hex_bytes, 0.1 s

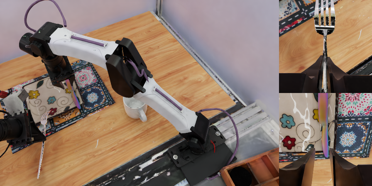R -298 619 471, -16 94 30, 90 1 44, 28. L -336 615 258, 28 83 49, 94 -34 4, 7. Camera 721, -3 83 56, 100 4 0

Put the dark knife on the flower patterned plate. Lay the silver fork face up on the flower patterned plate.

7A68187BD8A983788CA9789E7A37E3728847713FFF
